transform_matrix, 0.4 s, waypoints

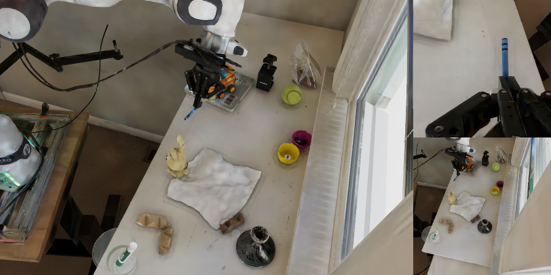R 596 95 70, -25 -40 -88, -85 52 1, 7. Camera 656 -590 822, -3 60 -80, 100 5 0
matrix: -0.455 -0.855 -0.250 0.596 -0.756 0.519 -0.398 0.095 0.470 0.008 -0.883 0.070; gripper: 0.007

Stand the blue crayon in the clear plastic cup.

matrix: -0.642 -0.762 -0.083 0.562 -0.732 0.642 -0.228 -0.021 0.227 -0.085 -0.970 0.176; gripper: 0.000
